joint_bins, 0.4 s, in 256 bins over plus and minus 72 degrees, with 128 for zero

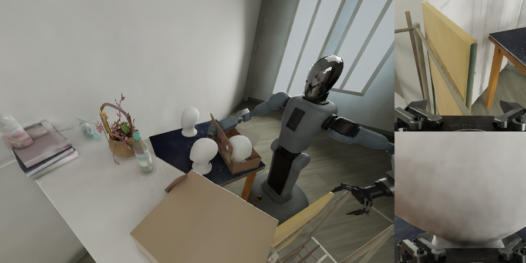R joints -33 50 4 68 28 -14 -40, 659 -237 58, 64 60 -48, 69 -73 -1, 93. L joints 130 -52 -111 -123 -53 35 51, 300 446 292, 77 -32 -56, -38 -93 0, 103. Camera 1068 534 1010, -34 -73 -59, -91 42 0

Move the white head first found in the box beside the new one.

127 114 132 138 134 126 112 131 128 128 128 128 128 128 128 255
